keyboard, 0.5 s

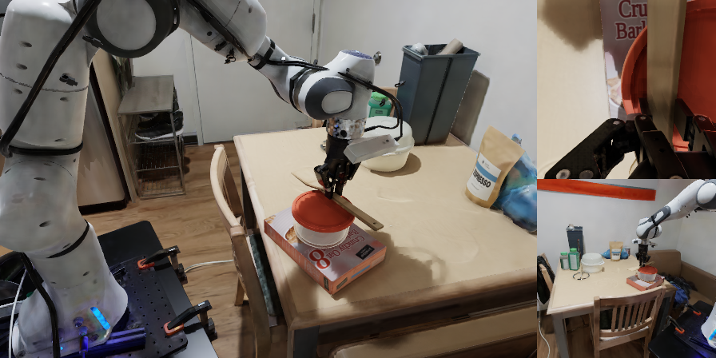R 169 540 728, -4 100 -5, -84 -6 -54, 28. Camera 688, 0 56 83, 100 0 0

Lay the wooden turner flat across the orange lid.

> a16 f10 s21 x28
